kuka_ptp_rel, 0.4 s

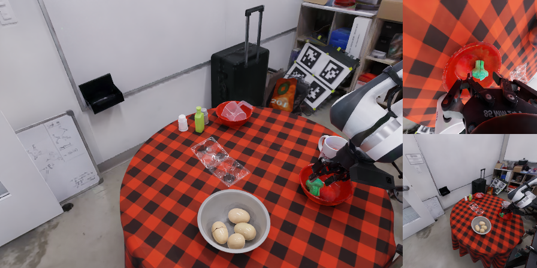R joints -68 57 43 -132 48 194 -51, 476 -170 55, 39 20 -90, 57 72 41, 62. Camera 288 468 721, 60 -50 -63, -67 -74 -4

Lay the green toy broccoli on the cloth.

PTP_REL {A1 0.65, A2 2.03, A3 -0.38, A4 1.40, A5 -0.70, A6 0.73, A7 -0.04}
GRIP(62.2)
